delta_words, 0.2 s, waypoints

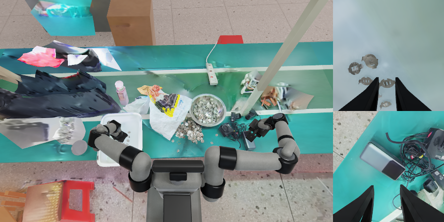R 519 1150 464, 0 100 0, -70 1 72, 33. L -341 1311 489, -1 100 1, -86 -1 50, 20. Camera 1352, -2 88 48, 100 2 0

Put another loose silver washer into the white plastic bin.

R right 0 tipaway 0 open 1 L right 3 down 11 away 1 tipaway 0 close 7
